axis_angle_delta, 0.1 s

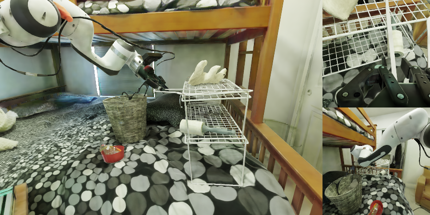R 730 171 342, 33 -72 -61, -90 -43 1, 34. Camera 219 -481 510, 57 77 -30, 80 -60 -1

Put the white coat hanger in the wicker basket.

position: 0.6 -0.5 0.0; rotation: -0.36 -0.93 0.12 1.4; gripper: 3.4
